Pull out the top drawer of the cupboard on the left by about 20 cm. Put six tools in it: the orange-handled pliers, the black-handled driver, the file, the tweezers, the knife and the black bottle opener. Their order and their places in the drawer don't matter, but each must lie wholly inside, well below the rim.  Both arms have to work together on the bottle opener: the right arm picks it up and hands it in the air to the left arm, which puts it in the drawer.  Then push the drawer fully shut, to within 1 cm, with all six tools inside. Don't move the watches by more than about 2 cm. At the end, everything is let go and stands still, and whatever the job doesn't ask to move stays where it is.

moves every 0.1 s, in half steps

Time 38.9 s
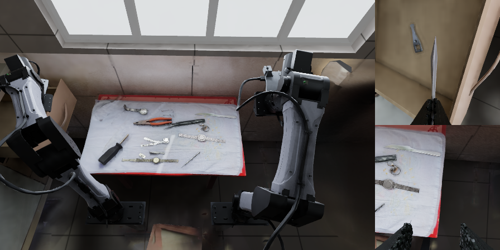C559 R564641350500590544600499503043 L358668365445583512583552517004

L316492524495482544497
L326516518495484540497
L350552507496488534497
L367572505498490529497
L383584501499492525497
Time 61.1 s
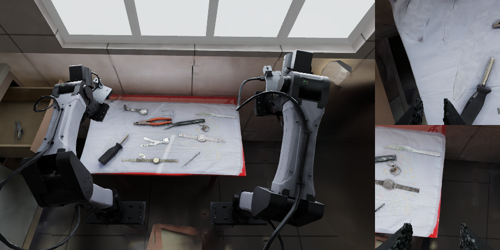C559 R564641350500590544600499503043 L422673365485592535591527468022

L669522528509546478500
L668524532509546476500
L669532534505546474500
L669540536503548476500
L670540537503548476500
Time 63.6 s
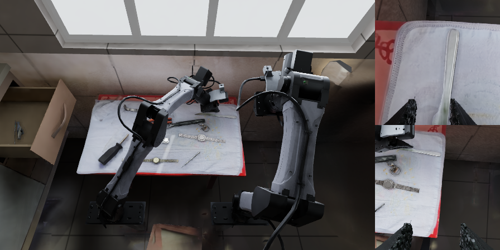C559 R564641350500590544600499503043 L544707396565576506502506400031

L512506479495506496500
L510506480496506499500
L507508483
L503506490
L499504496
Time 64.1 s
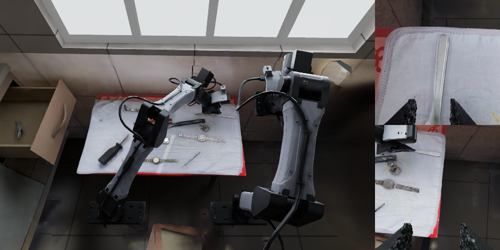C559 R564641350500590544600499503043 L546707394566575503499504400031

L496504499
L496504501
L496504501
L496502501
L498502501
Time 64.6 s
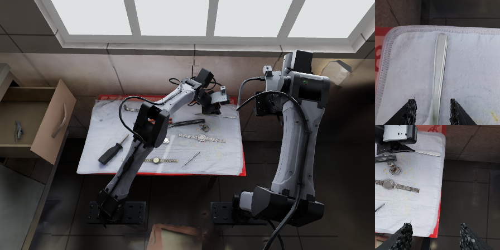C559 R564641350500590544600499503043 L545708393565576502499504400031

hold
L499496504
L499496504
L499496502
hold
hold
L499496502
L499496502
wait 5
L500506508504502499500
L500514515506504500500
L499526512504504501500
L500538506501504502500
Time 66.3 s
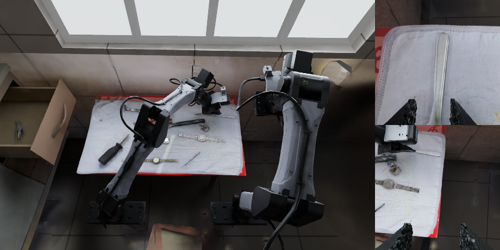C559 R564641350500590544600499503043 L546710394565576502497505400031

L496542499497502503500
L497540497497502503500
L497532497497502503500
L497532495
L497532495495500503500
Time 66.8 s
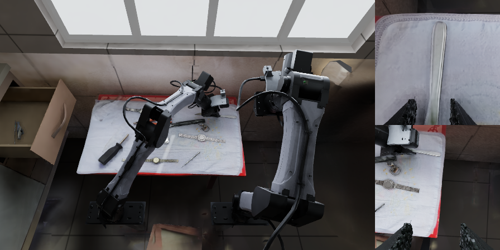C559 R564641350500590544600499503043 L545714393564577500496504400031

L497532495
L497530495
L497528495
L497526495
L497526495
L497526495
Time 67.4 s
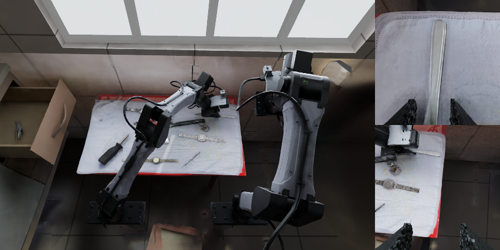C559 R564641350500590544600499503043 L545715393564577500496503400031

L497526497
L499522498
L500516500
L500510500
L499510498
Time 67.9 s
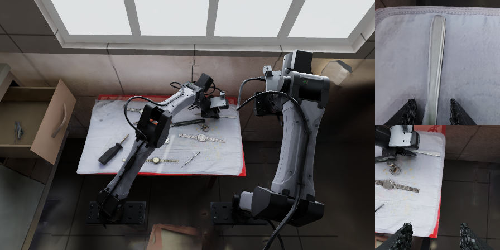C559 R564641350500590544600499503043 L545716393564577499496503400031

L499510498
L497510497
L497510497
L497510497
L497508497
L497508497
L497508497
L497516497
L497524497
L497524497
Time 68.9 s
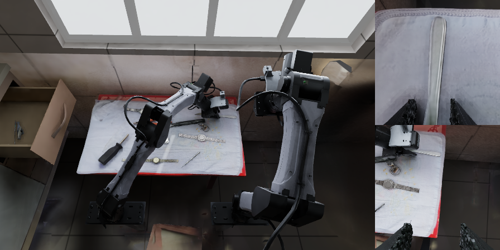C559 R564641350500590544600499503043 L546716393565576499496503400031

L494524498
L492524500500498506500
L491524502500498508500
L491524502500498508500
L491522502500498508500
L491522502500498508500
L491524502500498508500
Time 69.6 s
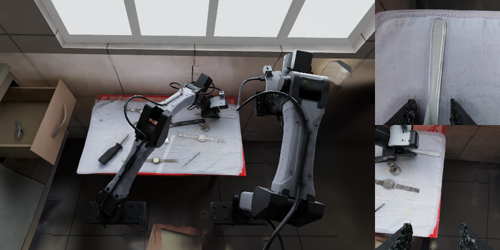C559 R564641350500590544600499503043 L546716393566575499495502400032

L491524502500498508468
L491524502500498508468
L490524499497498510489
L488524497497498510489
L488524497497498510489
L488488497497498510490
L488454497497498510490
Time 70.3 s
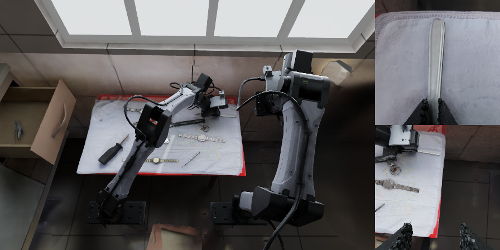C559 R564641350500590544600499503043 L546716394566575499495503400011

L488412497497498510490
L490372497500498508490
L472336496505492506490
L449318487505486504490
L401340474504472507490
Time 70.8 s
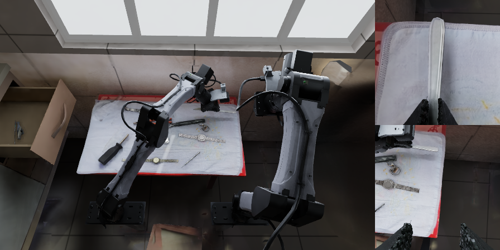C559 R564641350500590544600499503043 L542705391560580497498497400011

L370332473513460506490
L345334490524450503490
L345338518540444497490
L347362524542442498490
L347384518539442501490
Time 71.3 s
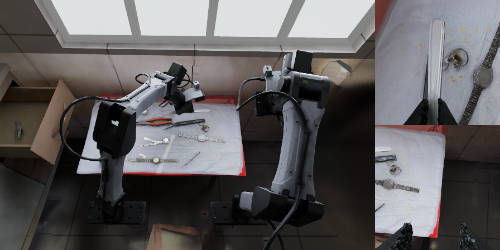C559 R564641350500590544600499503043 L508691382550586513528498404011

L348392514539444503490
L345392511539444503490
L340390508538442505490
L338390507540442507490
L335394502537442509490
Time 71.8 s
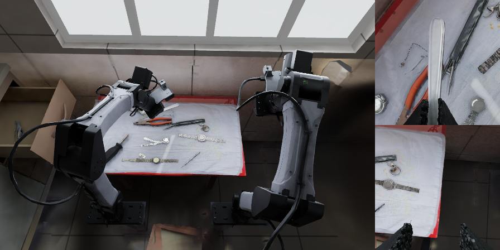C559 R564641350500590544600499503043 L475684379534587536560509420011

L334402498536444511490
L331406493534444512490
L331408488533446514490
L329410486532446513490
L329412480529446515490
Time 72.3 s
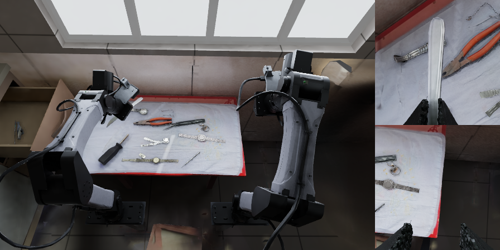C559 R564641350500590544600499503043 L441677375512585552583520448011

L330416476529446517490
L332418470525448520490
L332418468525448520490
L330416468525448522490
L330412469526450524490
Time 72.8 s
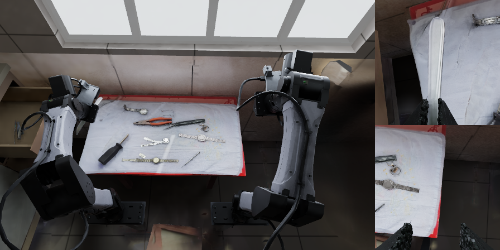C559 R564641350500590544600499503043 L407674368487583554595526483011

L329404473527450529490
L324398489528454533490
L318396503527458535490
L311402518524464540490
L309408526521470543490
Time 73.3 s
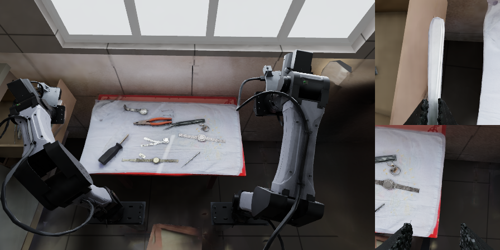C559 R564641350500590544600499503043 L377672363467581549594533510011

L310414537518476547490
L311414543515480548490
L319440541514484546490
L329462538515486542490
L361504528516490532490
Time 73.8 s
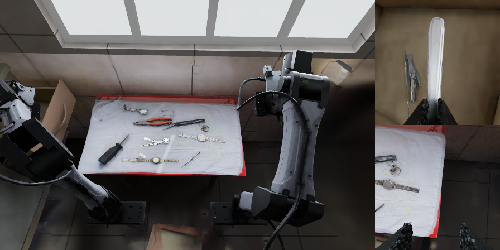C559 R564641350500590544600499503043 L343681369452577542588543522011

L383530524517494526490
L402540524521496521490
L412550524522498517490
L426546524523502515490
L436534527523504513490
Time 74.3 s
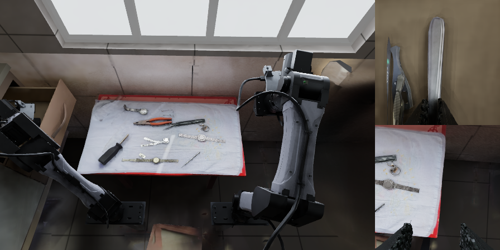C559 R564641350500590544600499503043 L329706369451577541587542527011

L446500528523504515490
L458494521515504513490
L473486515510502509490
L480482511506502508490
L485484508503502505490
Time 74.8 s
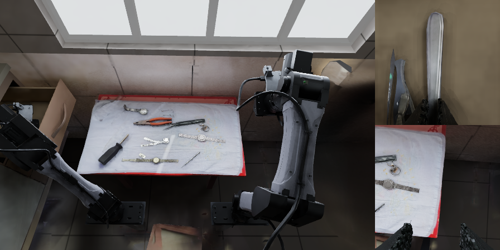C559 R564641350500590544600499503043 L324708371448572547586543529011

L486484506
L486484506
L488484507
L488484507
L488484507
L488484507
L488484507503502503514
L488484505503502503510
L488484505503502503508
L496488507
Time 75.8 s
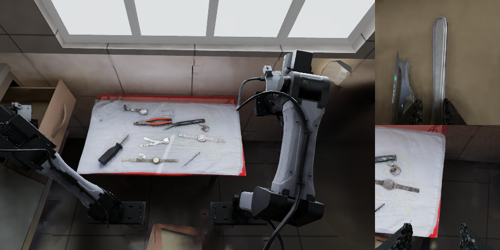C559 R564641350500590544600499503043 L323707371447571547585543530021

L496488505
L496488505
L501472504501502504500
L508456502
L520418502498502508500
L532378499497500512500
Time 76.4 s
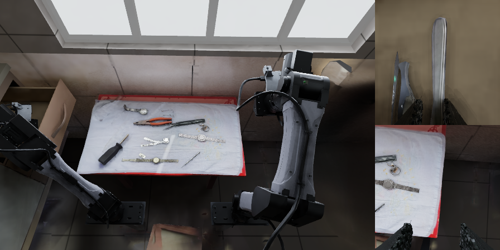C559 R564641350500590544600499503043 L324707371449572547586543528021

L545328494496500515500
L552278499499500525500
L562256495502500530500
L568260487504498530500
L597302476505500520500
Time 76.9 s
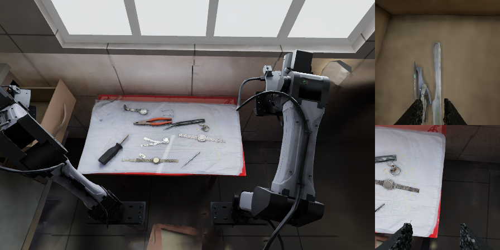C559 R564641350500590544600499503043 L337680372447571547585548523021

L623342465505504510500
L650392456506508500500
L668436451507510490500
L674468461502520486500
L674478475501530488500
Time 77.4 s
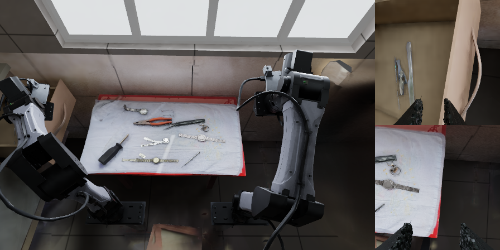C559 R564641350500590544600499503043 L367670367457574551589544512021

L670488497496546491507
L666498509493556494507
L657506518488564499508
L651514519485570502505
L646514519484572504507
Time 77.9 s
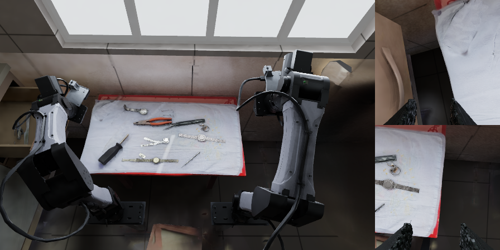C559 R564641350500590544600499503043 L399676372483583553589537472033

L640518520485574502505
L640530520481574501507
L638532521479574500505
L638522527483574501507
L634508533487574501505
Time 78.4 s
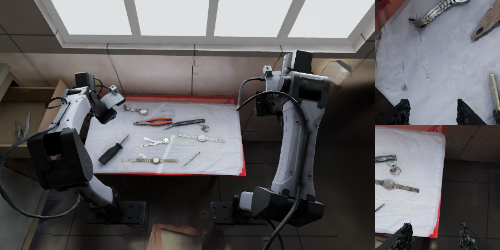C559 R564641350500590544600499503043 L427689377508592538565524428044

L634506535488574499507
L633510530486574498505
L632522526484572497507
L629530521482572497505
L603540511487558496505
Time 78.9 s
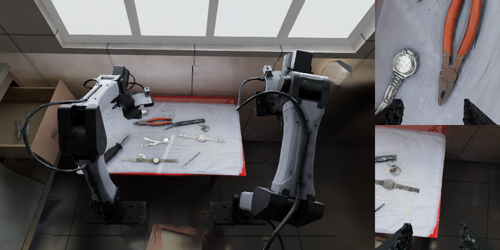C559 R564641350500590544600499503043 L454701385522596517525512404054

L577548506491546495500
L543532496497528497500
L524516503503516497500
L511490512509508496500
L509478513512506495500
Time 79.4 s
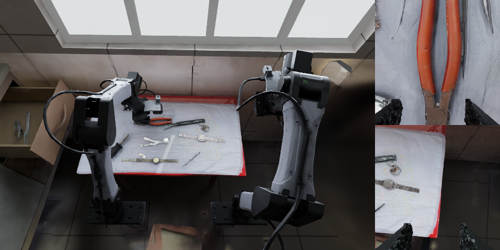C559 R564641350500590544600499503043 L461711384524597507510505401056

L508478509509504496500
L509478505507504496500
L507478504506502495500
L507478504506502495500
L505480504505502497500
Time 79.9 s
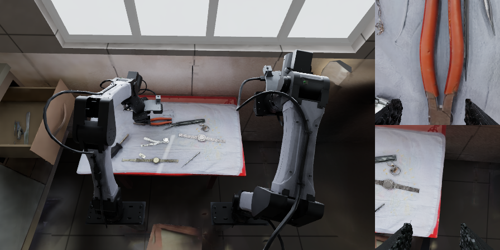C559 R564641350500590544600499503043 L461711384526596508509506401056

L505480504507502498500
L503480505
L501482504
L501482502
L501484502
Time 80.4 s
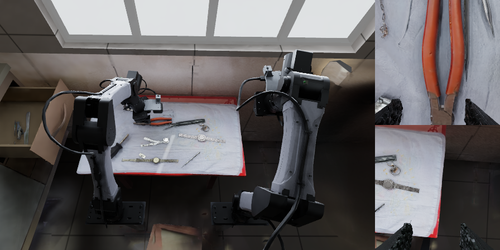C559 R564641350500590544600499503043 L462709385526596510509507401056

L500490500
hold
L499504496
L499504496
hold
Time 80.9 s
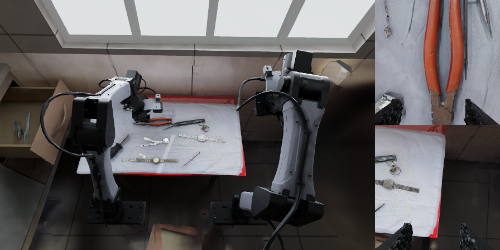C559 R564641350500590544600499503043 L462708385527596510509508401056

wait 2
L490512499496498501500
L482522499493498502500
L483536495491498502500
L486548492487500502500
L489558488485500502500
L494566484480500503500
L496562484482500503500
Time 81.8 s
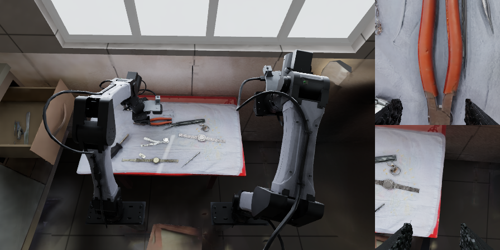C559 R564641350500590544600499503043 L461712384526596507508505400056

L498554485485500502500
L498548487487500502500
L498548487487500502500
L496546486487500502500
L495544488487500502500
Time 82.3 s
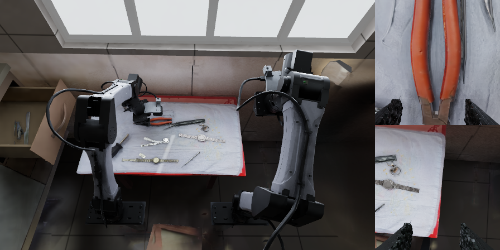C559 R564641350500590544600499503043 L461714383526596505508503400056

L495538490489498501500
L495536490489500501500
L496536491489500501500
L497536489489500501500
L498530491491500502500
